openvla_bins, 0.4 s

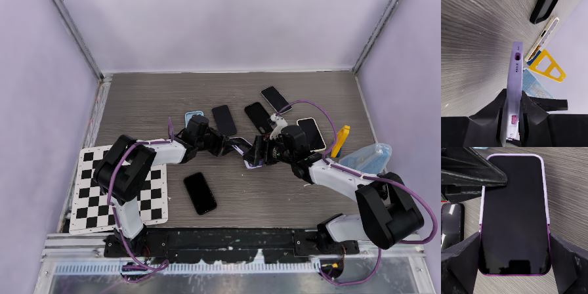R 116 26 972, -63 -21 75, 78 -10 62, 75. L 51 -10 1011, 70 -10 71, 28 -88 -39, 12. Camera 953, -2 -48 -87

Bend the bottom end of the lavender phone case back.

130 123 125 110 132 112 165 129 127 127 139 125 137 0
